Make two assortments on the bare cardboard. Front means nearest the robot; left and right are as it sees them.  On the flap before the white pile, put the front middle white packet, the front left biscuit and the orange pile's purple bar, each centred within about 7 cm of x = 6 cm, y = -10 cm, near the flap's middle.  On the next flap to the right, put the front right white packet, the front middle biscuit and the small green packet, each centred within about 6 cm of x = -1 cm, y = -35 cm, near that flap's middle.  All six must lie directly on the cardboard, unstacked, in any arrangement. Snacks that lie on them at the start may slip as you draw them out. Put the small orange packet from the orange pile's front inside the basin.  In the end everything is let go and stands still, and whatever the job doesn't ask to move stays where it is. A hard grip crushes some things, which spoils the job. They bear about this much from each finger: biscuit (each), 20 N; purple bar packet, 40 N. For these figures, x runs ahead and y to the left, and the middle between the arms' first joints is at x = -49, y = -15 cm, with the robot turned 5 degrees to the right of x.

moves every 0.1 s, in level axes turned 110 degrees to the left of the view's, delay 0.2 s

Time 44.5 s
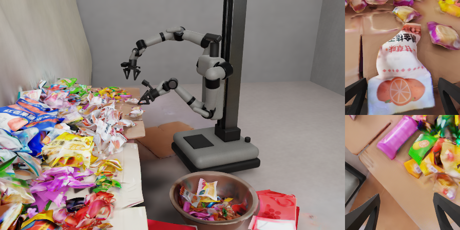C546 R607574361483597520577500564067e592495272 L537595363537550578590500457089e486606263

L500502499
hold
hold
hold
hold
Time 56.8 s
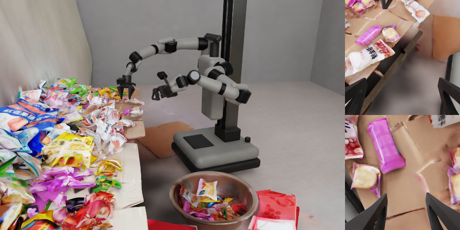C546 R519582389468592521558502581048e557510302 L463567352578556528534500406089e409559254

R571499489496523494500e534499492
R571500488497523494500e534501492
R571501488496524496500
R573504486495524495500
R571503488496524495500
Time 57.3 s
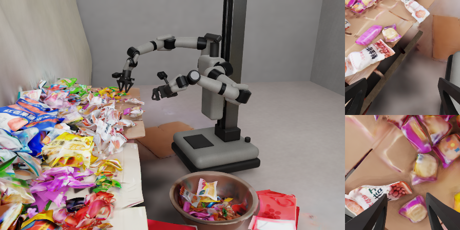C546 R554581385486596525585498552048e573507297 L463567352578556528534500406089e409559254

R571502487496524495500
R572503487496523495500
R570503487496523495500
R548514492497516496500
R526525498497508498500
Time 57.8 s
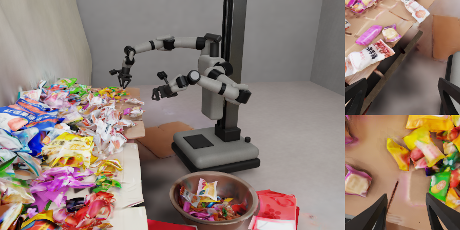C546 R593582379507598520599491510048e580510296 L463567352578556528534500406089e409559254

R507525501498502500500
R496518502e500511506
R495508503
R498502502
hold
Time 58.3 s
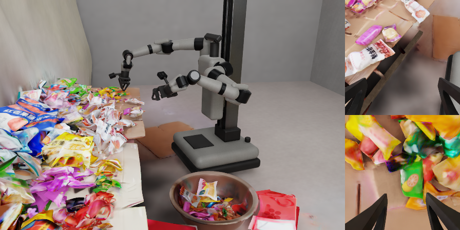C546 R600591378509598517600490502048e580515298 L463567352578556528534500406089e409559254

hold
hold
hold
hold
hold
hold
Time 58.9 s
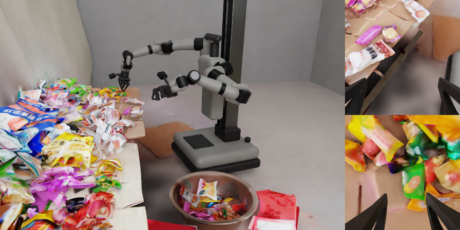C546 R600591378510598517599489502048e580516299 L463567352578556528534500406089e409559254

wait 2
R501506502
R502513503
R503518502
R502518502499501501500
R501513502
R500510502
R494509498
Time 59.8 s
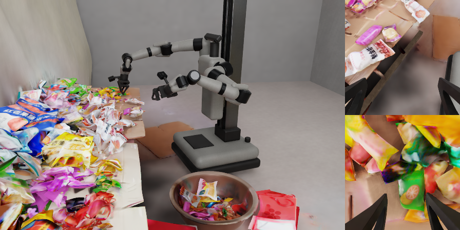C546 R602596379510598517599489502048e580518300 L463567352578556528534500406089e409559254

R489508494
R486507492
R482507491499500503500
R489504495
R494503497
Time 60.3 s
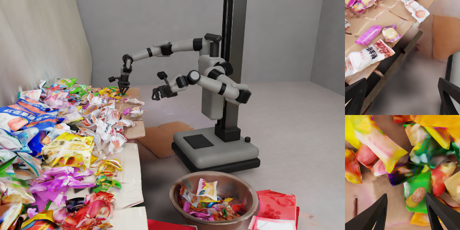C546 R598598379511598518599489502049e581518299 L463567352578556528534500406089e409559254

R498503497
R498503497
R498503498
R498503498
R499502498
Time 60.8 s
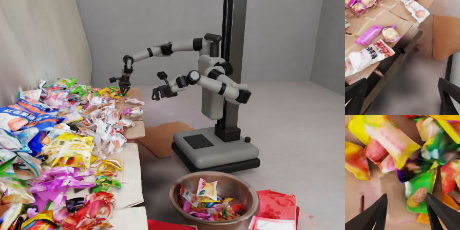C546 R597598378510598518599490501049e582518299 L463567352578556528534500406089e409559254

R500502498
R500502498
hold
hold
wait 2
R506498500499498499500
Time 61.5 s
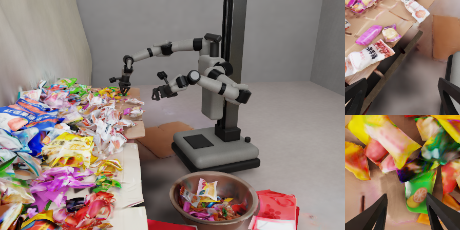C546 R597598378509598519600490501049e582518299 L463567352578556528534500406089e409559254

R511496501499497500500
R509499501
R505503502
R497502501
R491499499
R488497497
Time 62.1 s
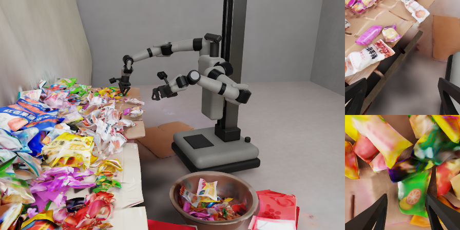C546 R600599378509598517599490504049e582518299 L463567352578556528534500406089e409559254

R487497497
R493496500
R498495503
R500495503
R501495503
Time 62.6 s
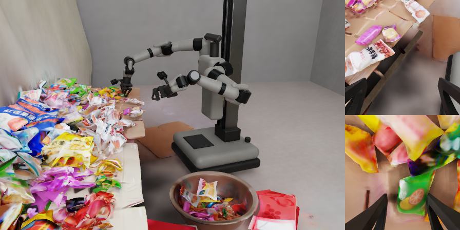C546 R595600376509598516599491504048e583518298 L463567352578556528534500406089e409559254

R501495503
R500495504
R500496503
R502496503
R501497502
R501498501
R501498501
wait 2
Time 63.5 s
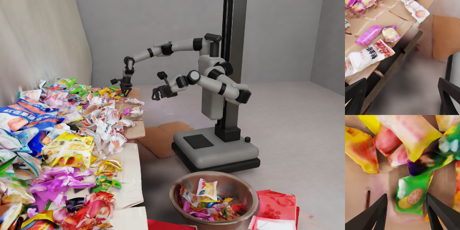C546 R595599376509598517599491504048e583518298 L463567352578556528534500406089e409559254

hold
R503499498500504500500
R504498496500507501500
R506500496500508501500
R510502496500509500500
R509505498500506500500e493499501
R505509498e490500503
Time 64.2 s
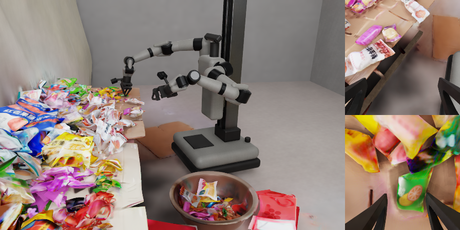C546 R595598376509598517600492495048e583518298 L463567352578556528534500406089e409559254

R501505500500500500495
R494502502500499501495
R495502501500499501491
R498502500500500501491
R499501499500500500491
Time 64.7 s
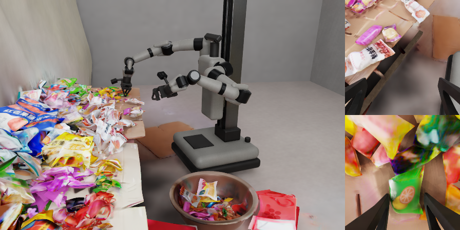C546 R597600375510598516599491493041e581518298 L463567352578556528534500406089e409559254

R499501499500500500491e494499501
R499501499500500500491e494499501
R499501500500500500491
R500502500499500500491
R501502499499500500491
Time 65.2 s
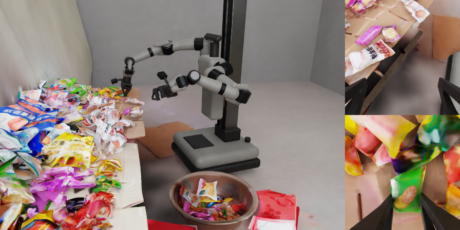C546 R597600375509598517599492493032e580517298 L463567352578556528534500406089e409559254

R501502499500500500495
R500502499500500500495
R500501499499500500495
R500501499499500500505
hold
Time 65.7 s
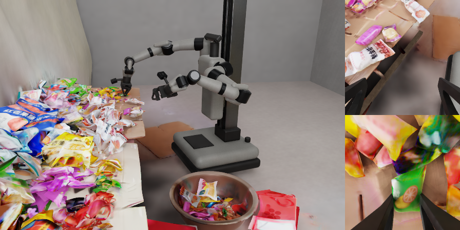C546 R597600376510598517599491493031e580517298 L463567352578556528534500406089e409559254

hold
hold
R498493495500500500508
R496484490
R486472489500493501500
R484462491501486500500
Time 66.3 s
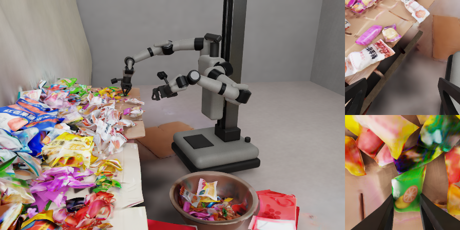C546 R595599374509598516599492494030e580514296 L463567352578556528534500406089e409559254

R479468492502477500500
R476480492502472499500
R475491489501470499500
R474492491502470500500
R474489493503470501500
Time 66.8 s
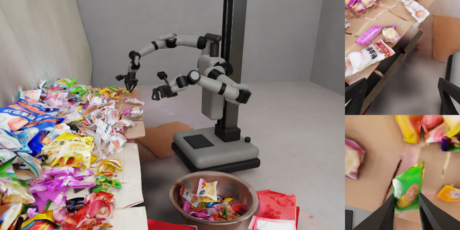C546 R583592367502599516594492534030e583504289 L463567352578556528534500406089e409559254

R475490493502470500500
R474491492502470500500
R472491493502469500500
R474493492502471501500
R476495493502472500500
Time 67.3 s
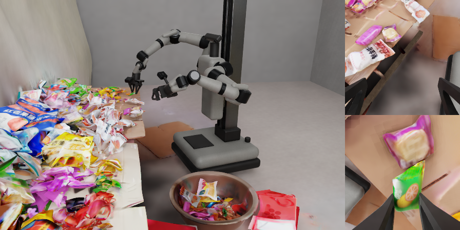C546 R569591362492599515563493578030e584498283 L463567352578556528534500406089e409559254

R484504496502481500500
R490512499502489500500
R496508501502496500500
R499503501e505504501
R499496504e505502499
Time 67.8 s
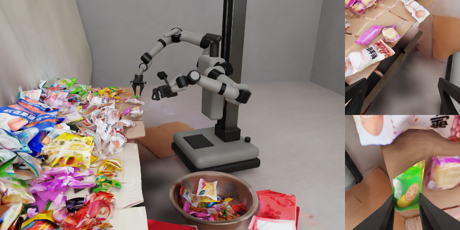C546 R563595358487598512538494592030e585497281 L463567352578556528534500406089e409559254

R499494505
R504496503
R503496503
R502496503
R501497502
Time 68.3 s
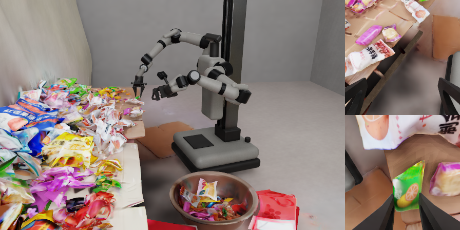C546 R561595359487598513537492592030e585498282 L463567352578556528534500406089e409559254

R501498501
R500498501
hold
hold
hold
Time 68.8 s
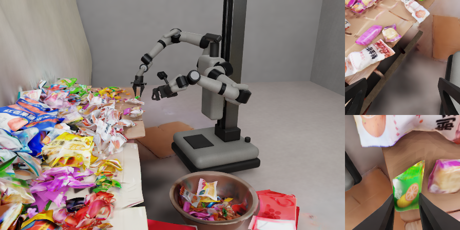C546 R562594359487598514538492592030e586498281 L463567352578556528534500406089e409559254

R499505501
R498511502
R498514501
R499515499
R500508501499500500514
R500504501499500500512
R500503500499500500508
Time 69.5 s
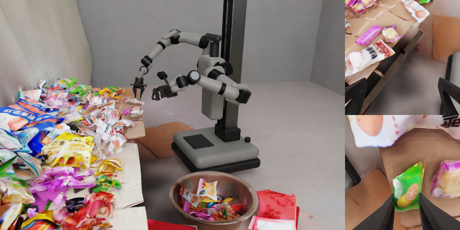C546 R562598359488598514538491592032e586499283 L463567352578556528534500406089e409559254

R499502500
R499502499
R499502500
R499502499
R499502499
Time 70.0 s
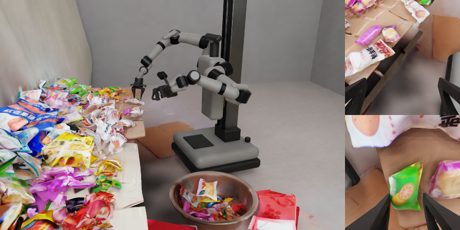C546 R563598360488598515538491592041e586500283 L463567352578556528534500406089e409559254

hold
hold
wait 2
R501489498
R503477497
R511459500501505500523
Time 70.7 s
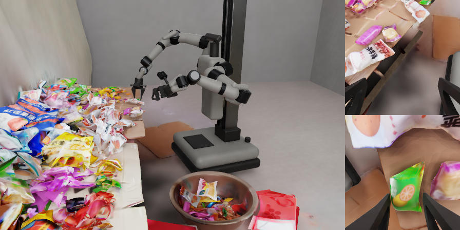C546 R562598359487598513538493592041e586499282 L463567352578556528534500406089e409559254

R520450501500511500523
R535465504499522501514
R545484507499531502500
R553499506498535501500
R554503505497535501500
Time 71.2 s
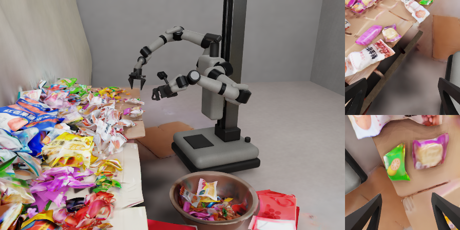C546 R572582361489598515560495580063e586495278 L463567352578556528534500406089e409559254

R551500507498534501500e510516510
R551500506498533501500e509518512
R552504503496533501500
R554506502496534500500
R535515504497523500500
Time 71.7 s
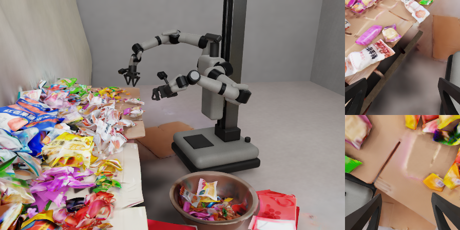C546 R599582363496599514595500531063e589502283 L463567352578556528534500406089e409559254

R513526506498512500500
R502527503498504500500
R500518501
R501506501
R502500502
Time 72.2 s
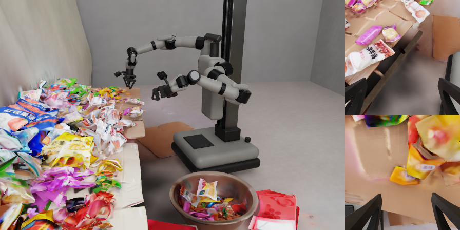C546 R609591364498599511600501509063e589509289 L463567352578556528534500406089e409559254

R501499502
R501499502
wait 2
R501510501501498499500
R500520500501496500500
R499523498499497500500
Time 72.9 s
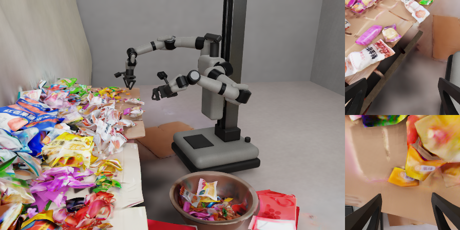C546 R609591366499599512600500509063e589510290 L463567352578556528534500406089e409559254

R501521497
R502513499
R503509500
R502506500
R502506500
